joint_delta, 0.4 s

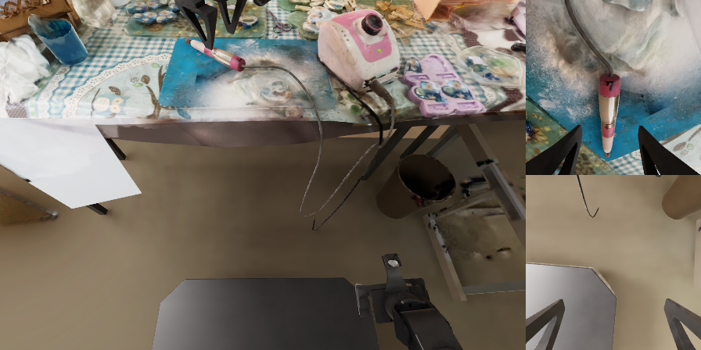R joints 38 10 -2 -106 -1 1 40, 267 -273 -334, 47 -8 -88, 9 -99 14, 99. L joints 97 -16 -98 55 75 -86 -66, 633 91 60, 1 0 -100, -82 57 -1, 56. Torso joints 200. Base. Camera 218 24 288, 50 -2 -86, -1 -100 2

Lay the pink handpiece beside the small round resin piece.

R500500500500500500500501 L498501500492496496500501 B500500500
